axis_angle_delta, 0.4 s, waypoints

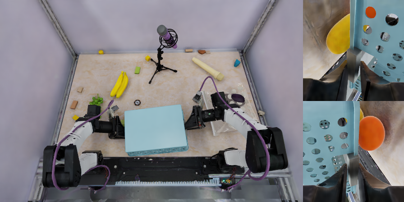R 166 -125 119, 1 92 -40, 12 -40 -91, 17. L 136 157 84, 11 -86 -50, 1 -50 87, 20. Camera -159 13 964, 48 3 -87, 0 -100 -3

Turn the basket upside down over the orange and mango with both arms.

right position: -0.3 -0.6 -6.0; rotation: -0.60 0.73 -0.33 6.1; gripper: 0.9
left position: 2.8 0.0 -2.3; rotation: -0.58 -0.59 0.56 7.3; gripper: 1.2
